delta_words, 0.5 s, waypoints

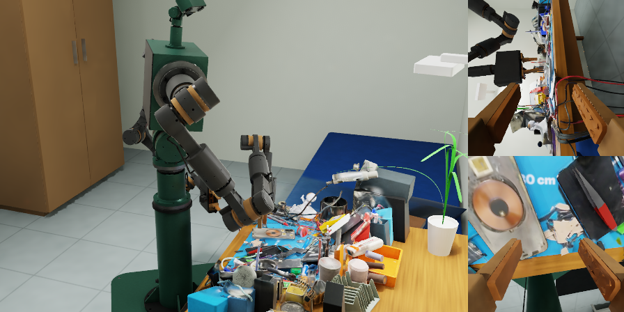R 98 851 1662, -4 99 -15, -37 -16 -92, 44. L -61 894 1910, 38 1 -92, -1 100 0, 41. Base. Head -30 60. Camera 922, 0 34 94, 100 0 0

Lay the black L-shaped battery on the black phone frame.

R right 2 down 3 away 70 tipnear 6 cw 37 tipright 11 open 1 L right 0 close 1 B500500500 E500500
